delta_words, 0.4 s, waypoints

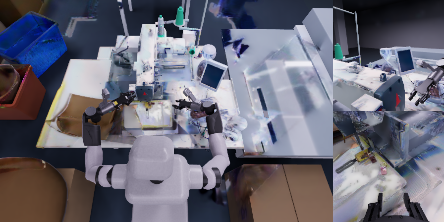R 83 1150 646, -76 52 39, 54 17 83, 40. L -193 977 608, 82 9 57, 57 0 -82, 19. Camera 1208, 1 89 45, 100 -1 0

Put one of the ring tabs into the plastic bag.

R left 87 down 19 away 20 tipaway 5 ccw 13 tipright 12 close 1 L right 0 open 1
